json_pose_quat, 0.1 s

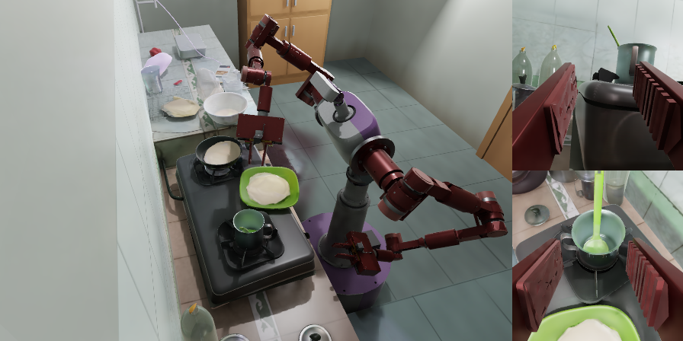R 432 125 450, 30 63 -72, 90 -44 -1, 39. L 187 361 162, 91 -5 42, -11 -98 13, 34. Camera 676 1029 1237, -19 -72 -66, -97 26 0
{"right": {"position": [0.432, 0.125, 0.450], "rotation": [0.202, -0.787, -0.488, -0.318], "gripper": 0.039}, "left": {"position": [0.187, 0.361, 0.162], "rotation": [0.084, 0.538, 0.026, 0.838], "gripper": 0.034}}

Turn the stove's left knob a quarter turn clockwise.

{"right": {"gripper": 0.038}, "left": {"position": [0.175, 0.309, 0.141], "rotation": [0.038, 0.590, 0.018, 0.806]}}
